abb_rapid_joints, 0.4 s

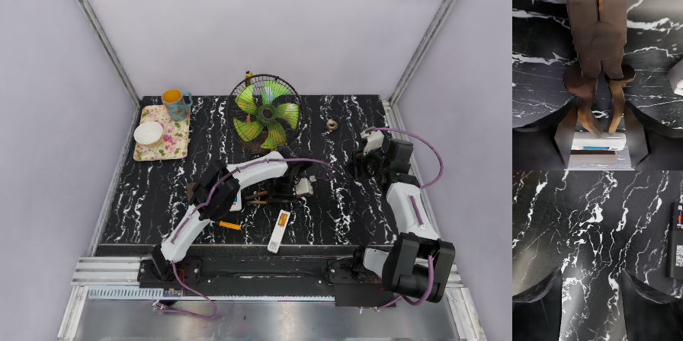R joints -13 68 41 -14 -27 -24, 327 -312 137, 77 28 -57, 38 -93 5, 60. L joints -55 136 112 -68 -1 32, 261 -22 15, -1 4 -100, -100 -6 1, 50. Camera -176 9 951, 51 2 -86, 1 -100 -2
T_ROB_R: MoveAbsJ [-13.4,67.5,41.3,-13.9,-27.2,-23.7], vmax, fine, tool0;
T_ROB_R: g_MoveTo 60.1;
T_ROB_L: MoveAbsJ [-54.6,135.7,111.6,-68.4,-0.5,32.1], vmax, fine, tool0;
T_ROB_L: g_MoveTo 50.2;

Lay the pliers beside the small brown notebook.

T_ROB_R: g_MoveTo 59.5;
T_ROB_L: MoveAbsJ [-53.8,130.9,111.3,-72.1,-0.3,31.6], vmax, fine, tool0;
T_ROB_L: g_MoveTo 8.8;
